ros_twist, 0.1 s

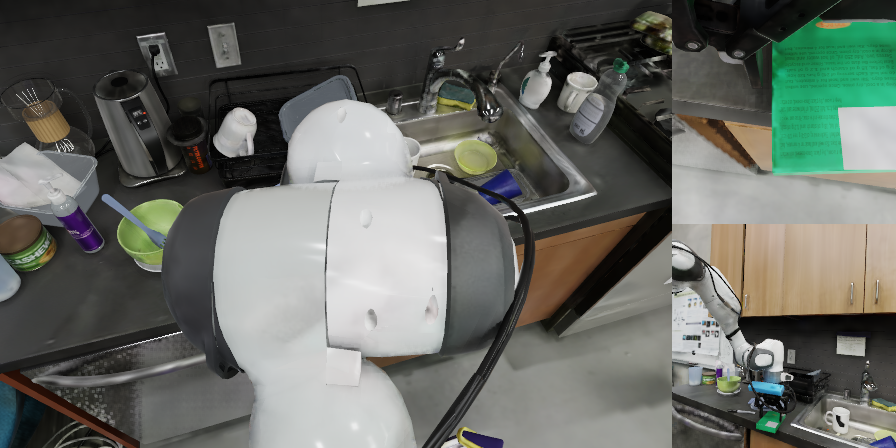R 451 -219 143, -2 0 -100, 9 -100 0, 89. Camera 0 19 927, 57 -21 -79, -34 -94 1

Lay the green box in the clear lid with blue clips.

twist: {linear: {x: 0.000, y: -0.002, z: -0.005}, angular: {x: 0.00, y: 0.00, z: 0.00}}
gripper: {position: 0.089}
